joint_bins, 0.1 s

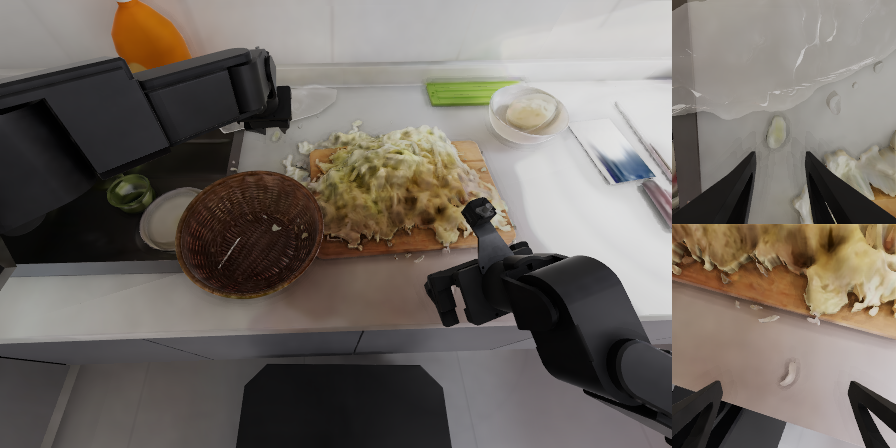R joints -7 40 53 -136 -16 -44 84, 369 -159 62, 41 15 -90, 35 -94 0, 99. L joints 64 -23 -81 67 83 46 -55, 703 158 38, 30 -2 -95, 5 -100 4, 39. Torso joints 67. Base. Camera 219 25 483, 50 0 -87, 1 -100 0

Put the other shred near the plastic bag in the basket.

128 128 128 128 128 128 128 253 128 129 128 125 128 127 129 103 128 128 128 128
